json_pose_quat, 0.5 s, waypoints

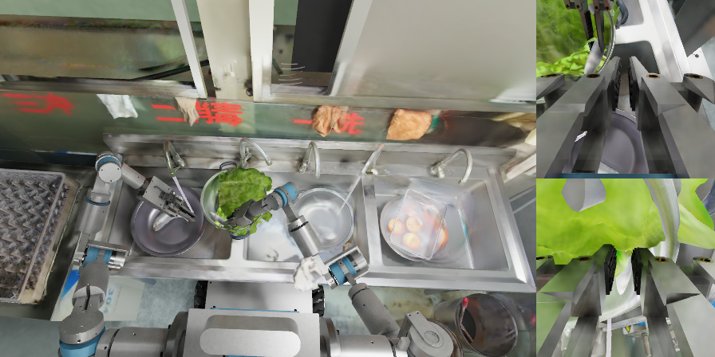R 431 143 51, 5 52 -85, -92 36 17, 13. L 408 259 173, -21 -56 -80, -97 24 9, 8. Camera 70 -18 1277, 42 0 -91, 3 -100 2
{"right": {"position": [0.431, 0.143, 0.051], "rotation": [0.168, -0.524, 0.807, 0.214], "gripper": 0.013}, "left": {"position": [0.408, 0.259, 0.173], "rotation": [0.274, 0.597, -0.737, 0.159], "gripper": 0.008}}

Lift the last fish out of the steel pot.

{"right": {"position": [0.432, 0.140, 0.103], "gripper": 0.008}, "left": {"gripper": 0.006}}
